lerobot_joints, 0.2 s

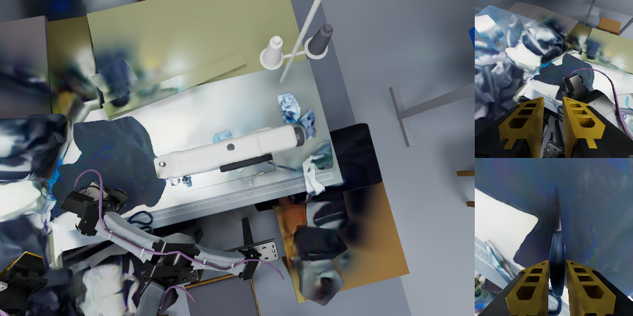R joints 53 145 133 -64 3 12, 335 274 50, 20 18 -96, 66 -75 -1, 19. L joints 42 79 116 -83 12 12, 240 333 401, 64 30 -70, 43 -90 0, 22. Camera 309 -182 952, 8 -2 -100, -24 -97 0
{"right_j1.pos": 52.9, "right_j2.pos": 144.6, "right_j3.pos": 133.3, "right_j4.pos": -63.7, "right_j5.pos": 2.6, "right_j6.pos": 11.7, "right_grip.pos": 20, "left_j1.pos": 42.3, "left_j2.pos": 79.0, "left_j3.pos": 116.0, "left_j4.pos": -82.8, "left_j5.pos": 12.2, "left_j6.pos": 11.9, "left_grip.pos": 23}

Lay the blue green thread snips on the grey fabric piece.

{"right_j1.pos": 53.3, "right_j2.pos": 144.6, "right_j3.pos": 129.3, "right_j4.pos": -56.6, "right_j5.pos": 4.3, "right_j6.pos": 12.2, "right_grip.pos": 0, "left_j1.pos": 42.3, "left_j2.pos": 79.0, "left_j3.pos": 116.0, "left_j4.pos": -82.8, "left_j5.pos": 12.2, "left_j6.pos": 11.9, "left_grip.pos": 24}
